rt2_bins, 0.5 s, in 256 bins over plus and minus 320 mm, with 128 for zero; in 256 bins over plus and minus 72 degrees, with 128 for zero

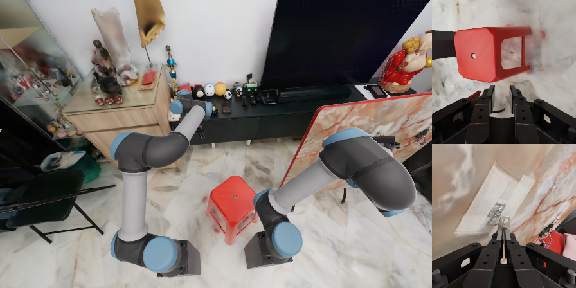R 385 -875 468, 66 -71 -26, -50 -67 55, 2. L 653 72 332, -41 -28 -87, 77 40 -50, 21. Camera -91 23 1173, 62 -4 -79, -9 -100 -3

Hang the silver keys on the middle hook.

0 129 129 127 128 128 128 255 128 128 128 128 128 128 193
